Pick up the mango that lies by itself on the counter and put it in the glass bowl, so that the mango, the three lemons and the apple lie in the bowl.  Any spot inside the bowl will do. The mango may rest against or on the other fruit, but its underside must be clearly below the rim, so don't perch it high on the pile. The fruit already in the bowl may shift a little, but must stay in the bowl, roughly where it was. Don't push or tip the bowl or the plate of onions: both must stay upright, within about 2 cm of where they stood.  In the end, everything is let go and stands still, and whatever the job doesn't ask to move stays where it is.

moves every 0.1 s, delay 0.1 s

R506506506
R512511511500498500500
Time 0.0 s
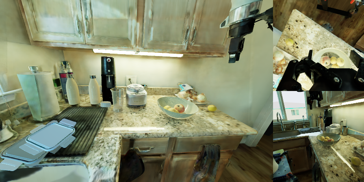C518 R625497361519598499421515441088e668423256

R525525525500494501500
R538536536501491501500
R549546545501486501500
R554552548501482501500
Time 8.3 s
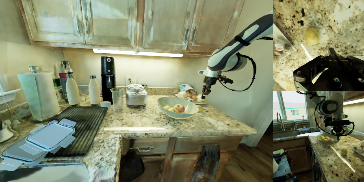C518 R639562407499600508456507410000e652432304

R505505506500499500540
R510510511501498500540
R520523523503493499540
R529535533504489498540
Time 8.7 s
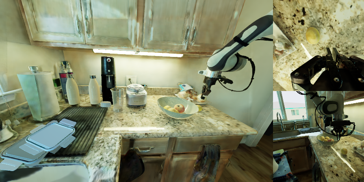C518 R640563409499600509458508410016e651433306

R529542533504489498540
R523545531503490498540
R512538522502494499540
R503529515501496500540
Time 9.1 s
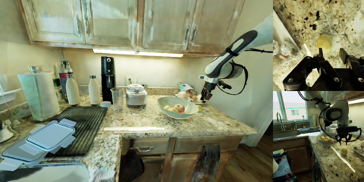C518 R649574417500599513467512406050e650439315

R497516509500498501533
R496505506500499501525
R497499504500500501516
R498497502500500501507
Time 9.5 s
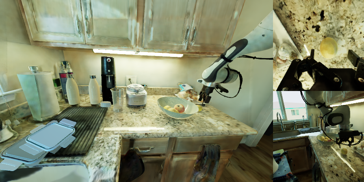C518 R649580420500599513470513406084e650444320

R499498500
hold
R499499498
R499499498
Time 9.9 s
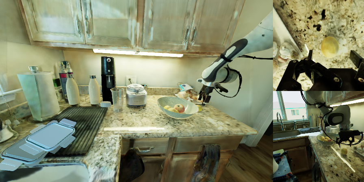C518 R649580421499599514470513406088e650444320

R499499498
R499499498
R500499499
R500499499
R500499499
R500499499
R500499499
R500499499
R500499498
R500499499
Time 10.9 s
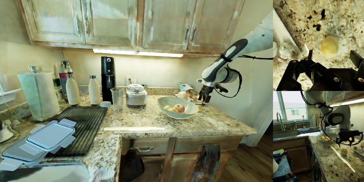C518 R649580420499599514469513406088e650444320

hold
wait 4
R498505500
R497510501
R496521503
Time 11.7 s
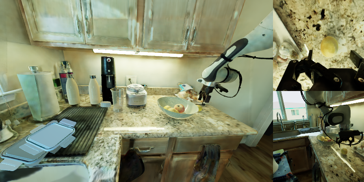C518 R649580420499599513469512406088e650444320

R496532505501501500500
R497538507
R499540511502501499500
R500536513503501498500
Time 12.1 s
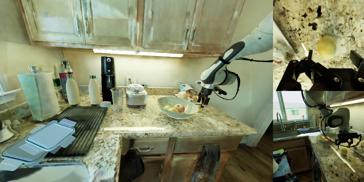C518 R647586419498599512469510406088e650446323

R501531514503501498500
R501524513503501499500
R501518512503501499500
R501513511503500499500
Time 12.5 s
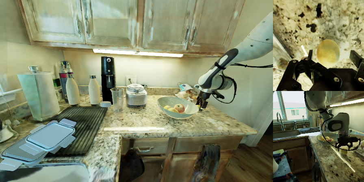C518 R647593420498599512468510406088e649451327

R501511510503500499500
R501509509503500499460
R501508509503500499460
R501508508503500499460
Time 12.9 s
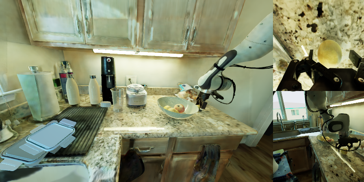C518 R647594421498599512468511406081e649452328

R501508508503500499460
R501508506502500499460
R501506504501500499460
R501505503501500500460
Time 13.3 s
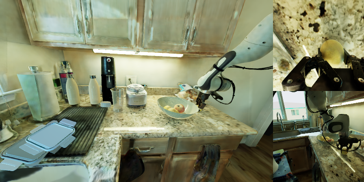C518 R647595422499599514469513406051e648453328

R501505502500500500460
R501505501500500500460
R501505501
R501505501
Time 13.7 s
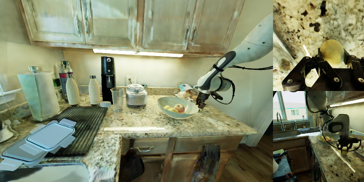C518 R647595422499599514468513406051e648452328

R501505501
R501505501
R501505501
R501505501
R501505501
R501505500
R501505500
R501505500
R501505500
R501505500
R500496498
R498486495
R492464488500501499490
R487442480499502499490
R480422469497507499490
R476411458495512500490
R468412449493517500490
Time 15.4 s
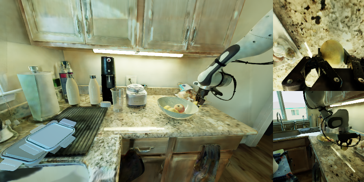C518 R642584422499599515466514407051e648447322

R464418442492521500490
R453443438492523500490
R446465437492524500490
R441491437492524499490
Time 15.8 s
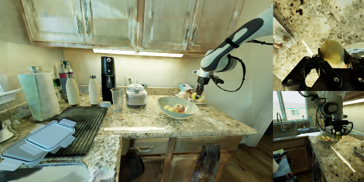C518 R627562411498600509449507414051e647435307

R441508440492523498490
R447524447493520498490
R454534453494517497490
R468540465496512497490
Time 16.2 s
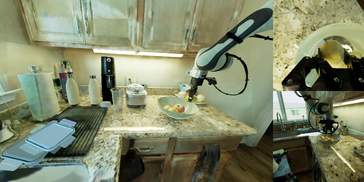C518 R607565395498600503433501425051e643434302

R477542476498508498490
R487534485500506499490
R493526490500505499490
R498512493500504499490
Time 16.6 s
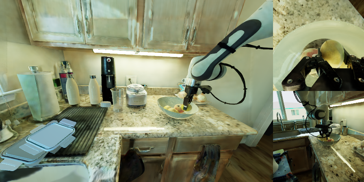C518 R598578388499600500429500429051e637438305

R499502495500504499490
R499496496501504500490
R499493497501503500490
R499494496500503500490
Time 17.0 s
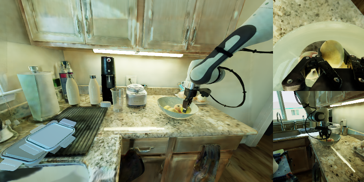C518 R598581388500600500429500430051e635439307

R499494495500503500490
R500494495
R500494495
R502495496
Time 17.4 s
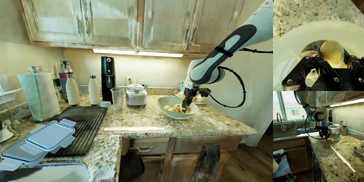C518 R597581388500600500427500431051e635439306

R504496496
R505498497
R504499498
R502500499
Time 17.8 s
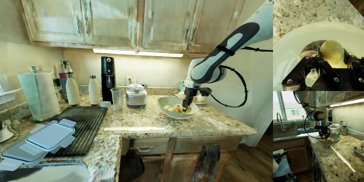C518 R598580387499600501427500432051e636438306

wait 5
R500503502
R499506503
R499508503
R498511504
R498513505
R497514505
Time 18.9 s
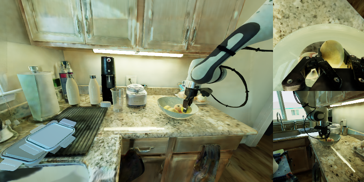C518 R598580386500600500427500432051e636438305

R496515507
R495515508
R494515509
R494515509
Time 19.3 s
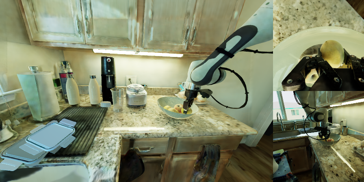C518 R599583385501600499427500432051e635439306

R493516510
R493516509
R492513509
R492511509
